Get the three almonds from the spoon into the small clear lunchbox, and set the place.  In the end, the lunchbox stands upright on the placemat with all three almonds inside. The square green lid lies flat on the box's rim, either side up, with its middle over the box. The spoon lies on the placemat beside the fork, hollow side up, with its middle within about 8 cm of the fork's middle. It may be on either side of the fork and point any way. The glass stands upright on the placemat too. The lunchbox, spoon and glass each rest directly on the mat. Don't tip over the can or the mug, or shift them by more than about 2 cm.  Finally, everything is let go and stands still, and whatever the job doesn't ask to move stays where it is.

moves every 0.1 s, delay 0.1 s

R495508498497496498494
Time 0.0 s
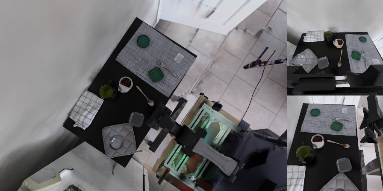C587 R516739238442569543559499581074

R490517496495492496494
R483530496492488492488
R478543495488485488491
R480543496488486488495
R481544494489486488494
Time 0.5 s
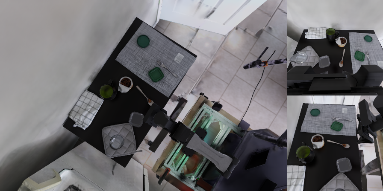C587 R511747238444577532551501586059

R481543493490486489488
R481544494490486489500
R479548493490486489492
R478548494491487490489
R475547494492488491500
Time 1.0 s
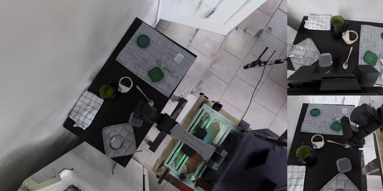C587 R504762238452586517540504592034

R479537495494490493500
R481534496496492495500
R483531496497494497500
R483531497497495497500
R484531496496496497500
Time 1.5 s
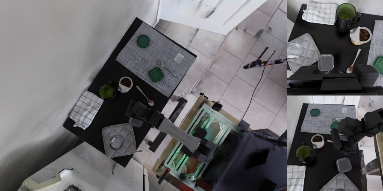C587 R497773237456589511533506594037

R487529497496496497500
R491522496497497498500
R493520495497497498500
R494520494497497498500
R495522493497497497500
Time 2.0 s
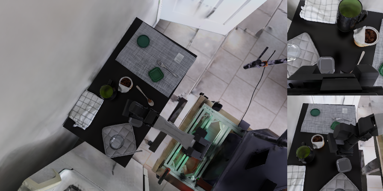C587 R494777238456589509532506595037

R497524493496498496500
R498524493496498495500
R499524493496498495500
R499520493496498496500
R499517494497498497500
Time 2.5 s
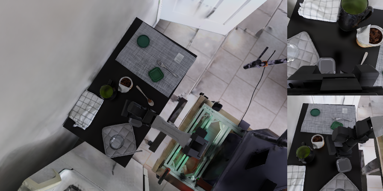C587 R493781237458590508531506595037

R499514495497499498500
R500514495497499497500
R501514494497499497500
R501515494497498497500
R501513494497499497500
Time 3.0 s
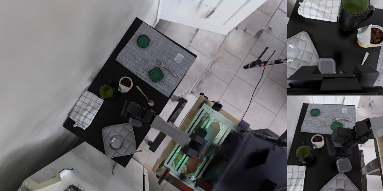C587 R492782237458591507531507595037

R501509495497499498500
R501504497
R501501498
hold
hold
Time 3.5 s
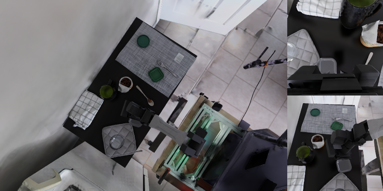C587 R492784236459591505530508595037

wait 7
R498508502501499501500
R494515503502497502500
R494523503501497502500
R497531501
R501531499500498499500
R503527498500498498500
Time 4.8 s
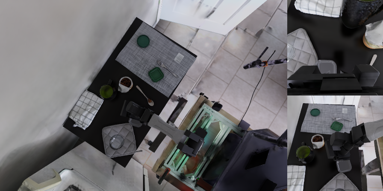C587 R492791236459591504529509595037

R501517500
R500510501
R500506501501499501463
R500506500501499501463
R501506499501499500477
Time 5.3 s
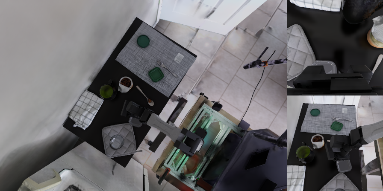C587 R491794236459591504528509595006

R502505499501499500494
R502505499501499500494
R503504499500500499494
R506497497499499498494
R510490496499499496494
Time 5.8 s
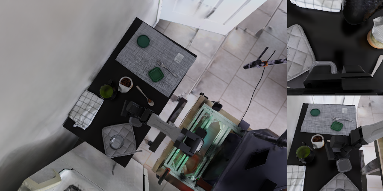C587 R491794236459591504528509596006

R510478500499499497494
R510466504499499497494
R508461509500500498494
R501457514501501502494
R500463513502501503494
R502470507501501503494
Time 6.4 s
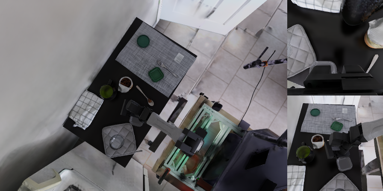C587 R492790238461592503527508596006

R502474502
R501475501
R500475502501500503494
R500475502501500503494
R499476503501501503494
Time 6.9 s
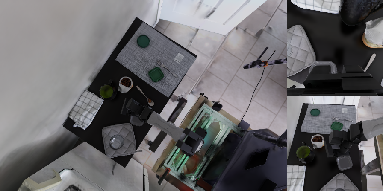C587 R493788238462592502527509596006

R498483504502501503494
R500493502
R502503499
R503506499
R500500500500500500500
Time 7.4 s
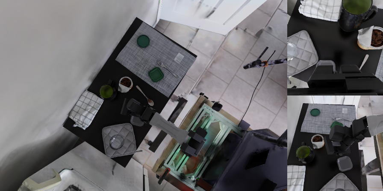C587 R492782239458591504527508596000

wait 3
R500504500500500500533
R500507499501501501533
R502512498500501501527
R504517496500501500505
R503518497
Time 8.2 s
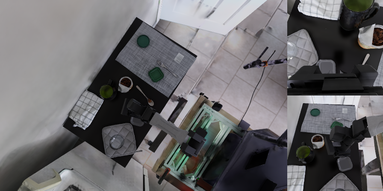C587 R494784238460592503527509596034

R500517498
R496518501502501503500
R494518502502501503500
R493517502503501504500
R494517502502501503500
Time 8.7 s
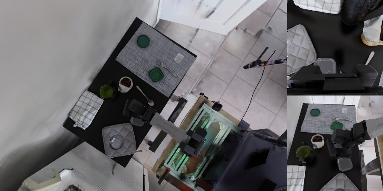C587 R495788238459591504527508596034

R497519500
R498518500500501500500
R499520499
R500521498
R501521497
